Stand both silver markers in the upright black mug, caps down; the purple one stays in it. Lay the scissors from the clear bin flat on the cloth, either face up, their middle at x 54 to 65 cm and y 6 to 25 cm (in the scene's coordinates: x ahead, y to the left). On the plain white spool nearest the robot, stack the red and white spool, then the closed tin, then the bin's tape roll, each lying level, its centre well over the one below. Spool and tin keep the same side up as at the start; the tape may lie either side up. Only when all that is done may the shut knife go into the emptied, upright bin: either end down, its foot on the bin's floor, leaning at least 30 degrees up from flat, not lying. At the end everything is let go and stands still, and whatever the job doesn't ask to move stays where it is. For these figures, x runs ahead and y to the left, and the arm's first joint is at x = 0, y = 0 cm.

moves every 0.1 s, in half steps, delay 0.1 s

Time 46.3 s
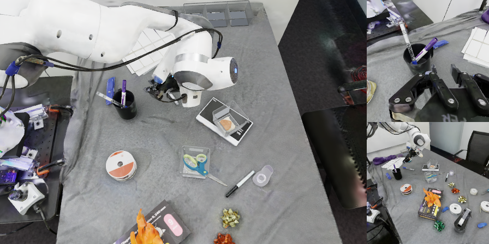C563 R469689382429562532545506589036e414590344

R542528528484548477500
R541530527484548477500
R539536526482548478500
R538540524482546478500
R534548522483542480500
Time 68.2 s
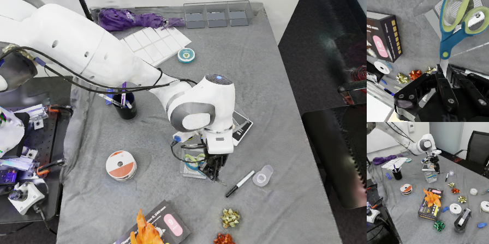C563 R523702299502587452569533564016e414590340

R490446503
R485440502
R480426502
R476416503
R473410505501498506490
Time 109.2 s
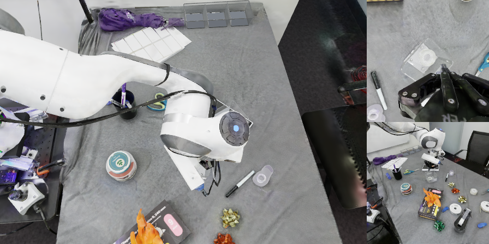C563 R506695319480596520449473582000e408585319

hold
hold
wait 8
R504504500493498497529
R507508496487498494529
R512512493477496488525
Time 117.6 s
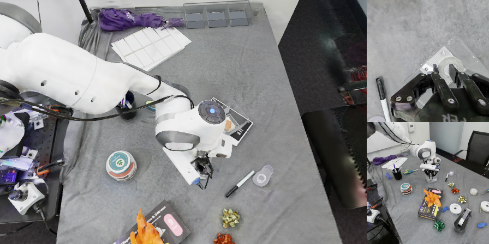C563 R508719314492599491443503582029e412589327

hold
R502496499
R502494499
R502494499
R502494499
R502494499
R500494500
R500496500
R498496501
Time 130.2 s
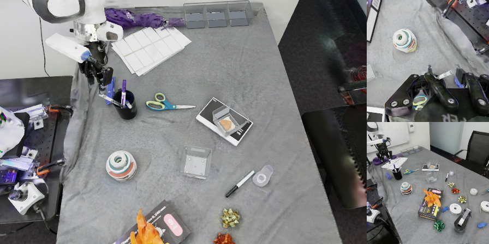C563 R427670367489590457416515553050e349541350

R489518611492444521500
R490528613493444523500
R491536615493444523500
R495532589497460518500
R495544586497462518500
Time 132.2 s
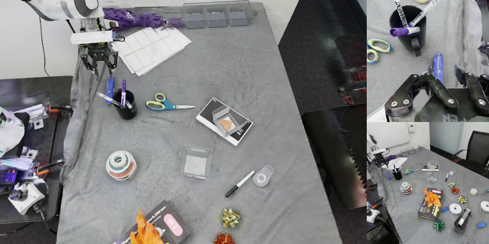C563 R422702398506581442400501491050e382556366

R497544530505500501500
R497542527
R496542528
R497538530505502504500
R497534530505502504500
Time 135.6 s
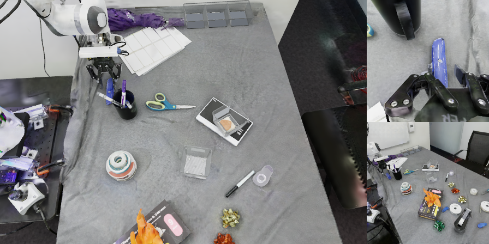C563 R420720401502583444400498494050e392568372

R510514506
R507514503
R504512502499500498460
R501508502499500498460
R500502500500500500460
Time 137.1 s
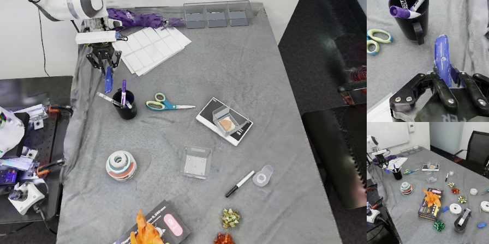C563 R423704404506583445400503494032e385560369

R480478475498498508490
R481480479498498508490
R484480481500498507490
R488480484499498505490
R493482488
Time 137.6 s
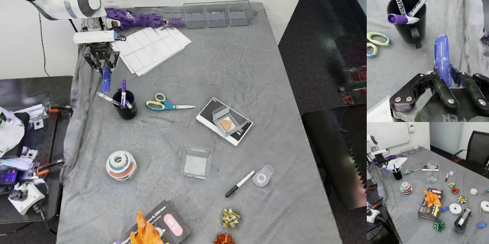C563 R421703402504583444400500493032e383558368

R496488493
R497494499
hold
R499502503
R501504502
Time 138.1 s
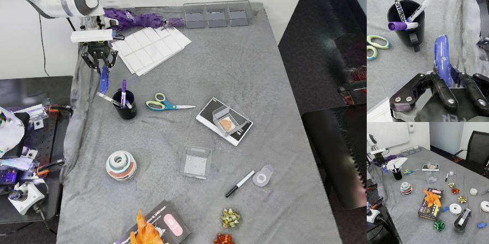C563 R421701401504583444400500492032e380555366

R502504503
R502504503
R502504503
R502504503
R502504503
R502504503
R502478503
R502452503
R502406503
R503366501
R505338497
R506326494
R519332477503504493490
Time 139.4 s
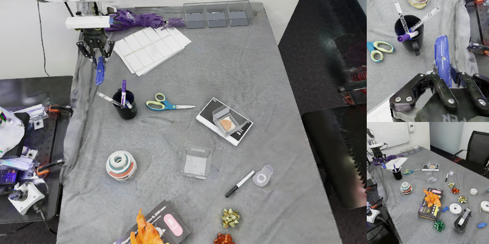C563 R421682402502583444400498494032e370549363

R533346462507510491490
R552394443509520488490
R567438432511526487490
R568476430511528487490
R569500429513530487490
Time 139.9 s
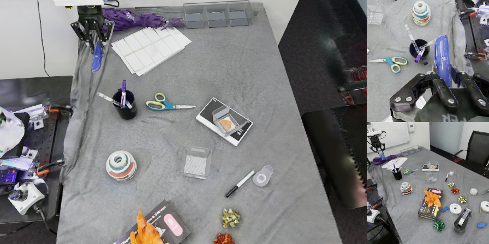C563 R429662394501585447400505506032e357543356

R572510434515532486490
R566512442516532484490
R568510441515534482490
R569510443516536479490
R561510450514534480490
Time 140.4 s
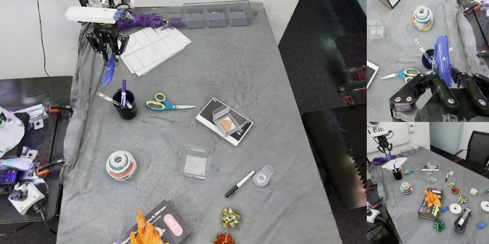C563 R442663382498589454404510524032e358543353

R564510448514536480490
R567512449515538482490
R561512454513534483490
R567514453515536482490
R574514452515538482490
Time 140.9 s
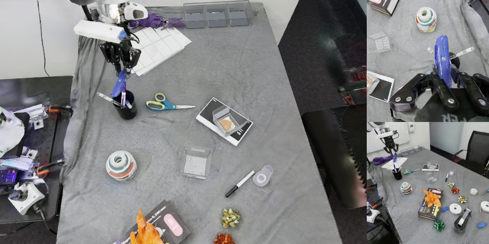C563 R452664371497592461412516544032e361543350

R569512459513534483490
R574512456513536483490
R577514454515538482490
R570512461513534483490
R574514456513536483490
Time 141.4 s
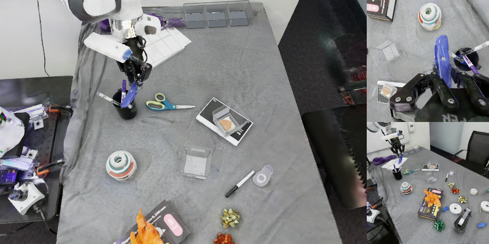C563 R463665362498595469424519562032e365544347

R578514451515538482490
R570512461514534485490
R575514453514536485490
R580514450513538483490
R572514457511534484490
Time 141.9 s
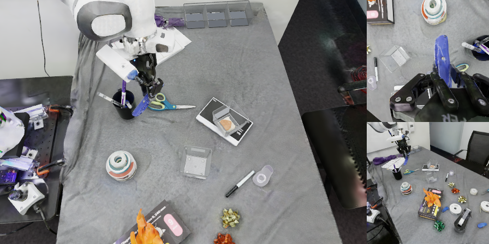C563 R474666353501597476440520577032e370546344

R576514452513536483490
R579516449513538483490
R571514455511536484490
R577514450511536484490
R581516448513538483490
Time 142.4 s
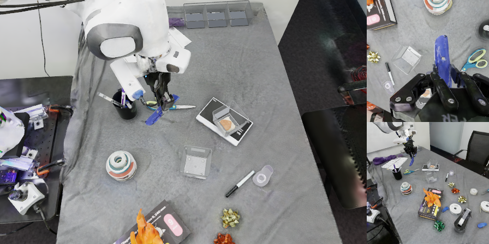C563 R485667343505598483458518589032e375548341

R575514453512534486490
R578516447512536486490
R583516444514538485490
R578516447511534484490
R582518442511536484490
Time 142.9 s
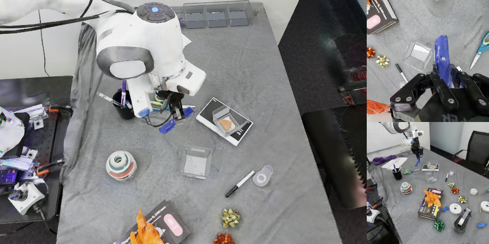C563 R496667334511599489478513597032e381552337

R584518441511536484490
R581518445512536486490
R584518441512536486490
R587520439512536486490
R587520439511536484490
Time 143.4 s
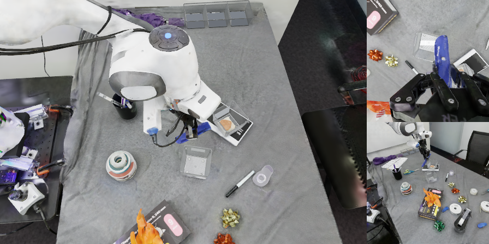C563 R508669323517598494499507600032e388557333

R582542442511532487490
R575562446509530488490
R563570458508524490490
R544578472505518492490
R528582484501512495490
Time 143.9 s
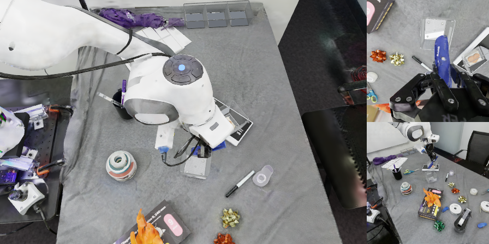C563 R518676315522597497513500599032e396564329

R512580493501508497490
R503576498499506498490
R499572498499506498490
R495570496498506497490
R491572496498504497490
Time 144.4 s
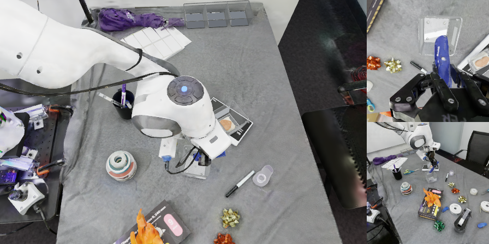C563 R519689315523597498515499599032e401570328

R486572496
R486556496
R486550496
R488544495
R488542495495504499490
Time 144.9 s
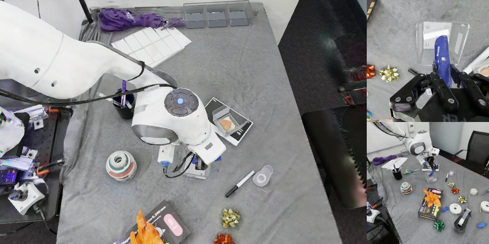C563 R517698315523597498515498599032e403573327

R491536496495504499490
R491534496495504499490
R492532498
R491530496
R491532496
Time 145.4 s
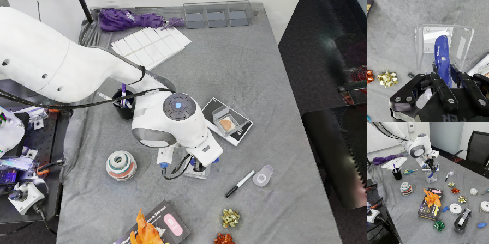C563 R516702315523597498516498599032e404575327

R491532496
R491530496
R492524495
R492518495
R494514494
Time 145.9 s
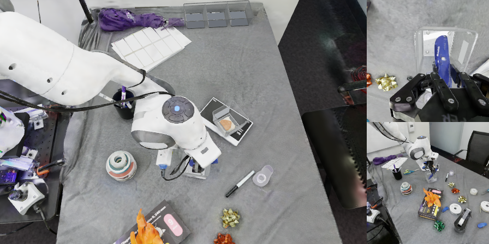C563 R516705315523597498516498599032e405576327

R495510496
R495510496
R493510497
R493510497
R495508499
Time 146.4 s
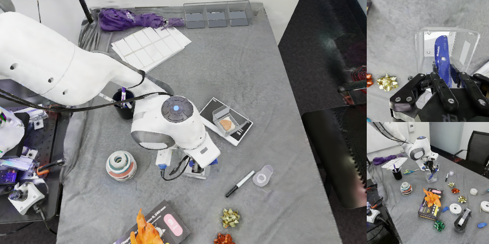C563 R515706315524597496517500599032e406576328

R497504499
hold
hold
hold
R502498499500500500515
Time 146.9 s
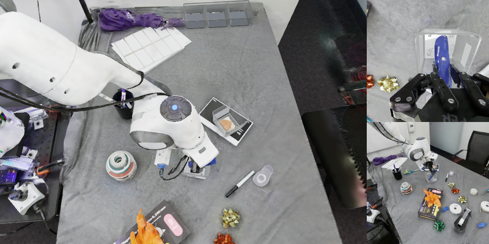C563 R515707315524597495517500598032e406577328

R502498499500500500515
R500498500500500500515
R500498500501500502508
hold
hold
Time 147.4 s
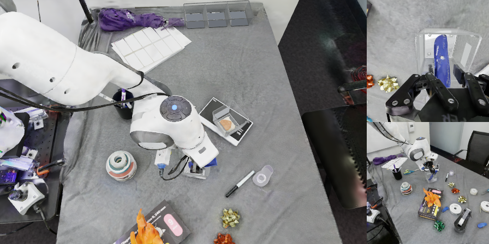C563 R515707315524597495517500598047e405576328

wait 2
R494478501
R488458503
R483432503
R477414504
R472398507501498502540
R468390509503498501540
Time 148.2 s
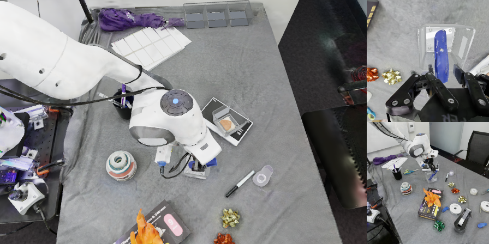C563 R516696314524597494517501598050e402571329

R469382511504498502538
R471378510504498502529
R474394511504498502519
R476412510505498501510
R477450512505498501500
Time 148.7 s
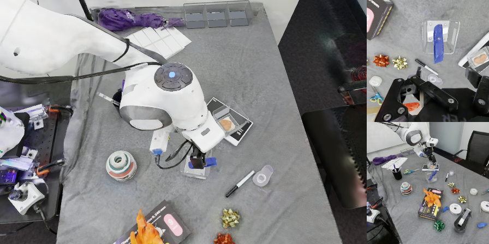C563 R515675314525597493518502598088e394562330

R478480511505498501500
R481500511505496501500
R483508510505496501500
R486506511505496501500
R489504509505496501500
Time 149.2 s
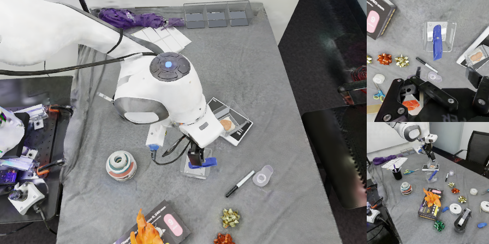C563 R513672314524597494519502598088e391559331

R492500507
R495498503
R497496502
R497498502
hold
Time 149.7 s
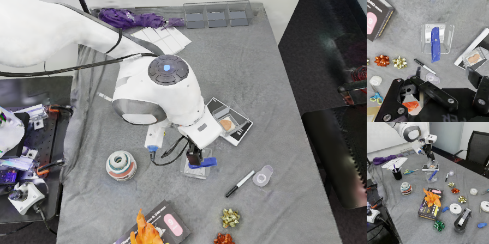C563 R512672315524597496517500599088e390559330

hold
hold
hold
hold
hold
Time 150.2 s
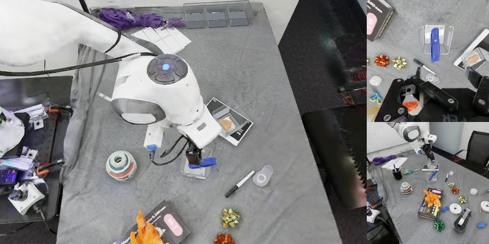C563 R512672316524597496517500599088e390559330

hold
hold
hold
hold
hold
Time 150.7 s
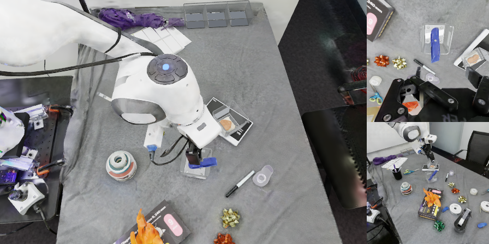C563 R512672316524597496517500599088e390559330

hold
hold
hold
hold
hold
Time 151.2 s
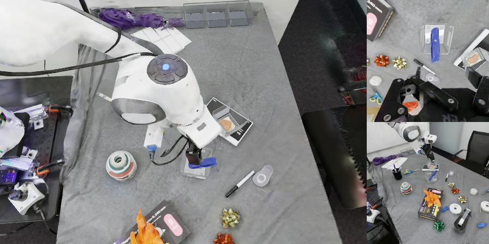C563 R512672316524597496517500599088e390559330

done
